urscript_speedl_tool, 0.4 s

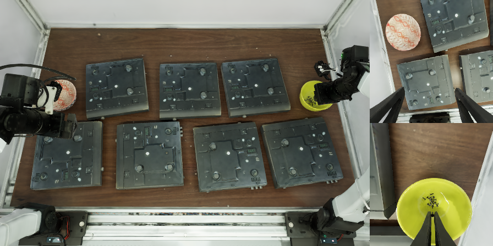R 459 811 407, -5 97 23, 99 1 16, 4. L -355 699 267, 4 95 32, 99 0 -14, 88. Camera 861, 0 93 36, 100 0 0

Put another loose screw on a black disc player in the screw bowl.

speedl(in_tool([0.000, -0.002, 0.000, 0.00, 0.00, -0.01]), a=5) # right
rq_move(255) # right
speedl(in_tool([0.000, 0.000, 0.000, 0.00, 0.00, 0.00]), a=5) # left
rq_move(0) # left
